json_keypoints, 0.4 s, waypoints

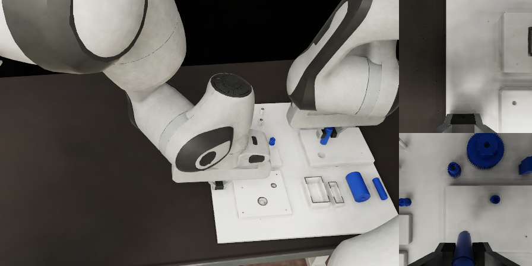R 424 -345 87, 1 2 -100, -5 -100 -2, 16. L 366 -96 17, 0 2 -100, -6 -100 -1, 0. Camera -98 27 708, 66 -11 -74, -14 -99 2
{"right": {"points": [422.5, -347.2, 206.6, 424.9, -327.5, 86.9, 423.1, -363.1, 86.3]}, "left": {"points": [365.8, -97.3, 137.2, 365.1, -105.5, 17.0, 366.3, -85.5, 17.3]}}

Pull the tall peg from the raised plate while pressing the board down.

{"right": {"points": [413.2, -344.8, 210.6, 413.0, -334.6, 90.7, 412.0, -354.6, 90.6]}, "left": {"points": [368.8, -103.8, 122.0, 368.6, -113.2, 2.0, 369.7, -93.2, 2.1]}}
